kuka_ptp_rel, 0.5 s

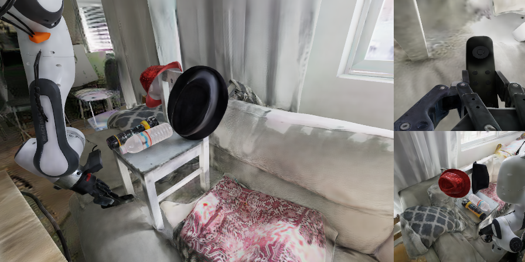R joints 26 69 9 -116 -117 136 -13, 366 190 102, 47 -31 -83, -38 -91 12, 37. Camera 160 -414 658, 68 57 -46, 62 -79 -6

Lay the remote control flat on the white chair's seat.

PTP_REL {A1 -0.62, A2 -15.28, A3 1.18, A4 -15.42, A5 -0.95, A6 0.59, A7 1.99}
GRIP(0.0)
